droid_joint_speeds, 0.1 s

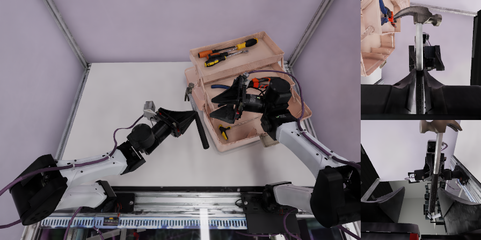R joints 10 73 43 25 -68 90, 248 -85 309, 19 98 -2, -7 -1 -100, 71. L joints -51 72 27 48 -9 -99, 243 -11 271, 74 -67 6, 4 13 99, 16. Camera -126 11 858, 51 2 -86, 1 -100 -2

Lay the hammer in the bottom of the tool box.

[0.01, -0.01, 0.03, -0.06, 0.01, -0.06, 0.22, -0.04, 0.10, 0.00, 0.05, -0.07, 0.03, 1.00]
